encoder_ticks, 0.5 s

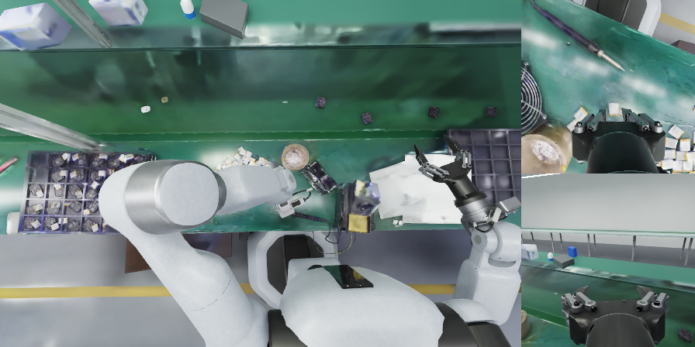R joints -96 62 70 135 40 -36 -28, 420 -318 251, 93 27 -25, 28 -96 0, 90. L joints 120 72 -55 -120 -17 7 28, 316 129 12, 0 0 -100, -36 93 0, 29. Camera 280 170 931, 11 -1 -99, -6 -100 0
952,2755,2849,3586,2500,1641,1735,90,3413,2870,1428,679,1859,2130,2369,29

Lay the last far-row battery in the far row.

952,2755,2849,3586,2500,1641,1735,90,3424,2857,1419,682,1864,2137,2379,9
